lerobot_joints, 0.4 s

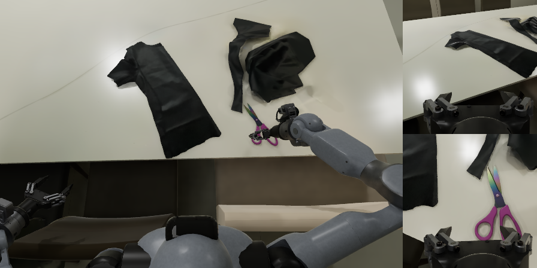R joints -121 -30 66 99 118 -34 -3, 520 -259 76, 34 35 -87, 34 -91 -24, 90. L joints 133 -53 -111 -122 -52 34 51, 294 455 230, 76 -31 -57, -37 -93 3, 90. Camera -15 -19 1259, 41 0 -91, -2 -100 -1
{"right_j1.pos": -121.3, "right_j2.pos": -29.6, "right_j3.pos": 65.6, "right_j4.pos": 98.9, "right_j5.pos": 117.6, "right_j6.pos": -33.6, "right_j7.pos": -3.3, "right_grip.pos": 100, "left_j1.pos": 132.8, "left_j2.pos": -52.9, "left_j3.pos": -111.1, "left_j4.pos": -122.0, "left_j5.pos": -52.5, "left_j6.pos": 34.5, "left_j7.pos": 50.6, "left_grip.pos": 100}

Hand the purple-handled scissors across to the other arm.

{"right_j1.pos": -119.6, "right_j2.pos": -43.8, "right_j3.pos": 57.9, "right_j4.pos": 94.1, "right_j5.pos": 129.3, "right_j6.pos": -34.0, "right_j7.pos": 6.2, "right_grip.pos": 100, "left_j1.pos": 132.8, "left_j2.pos": -52.9, "left_j3.pos": -111.1, "left_j4.pos": -122.0, "left_j5.pos": -52.5, "left_j6.pos": 34.5, "left_j7.pos": 50.6, "left_grip.pos": 100}
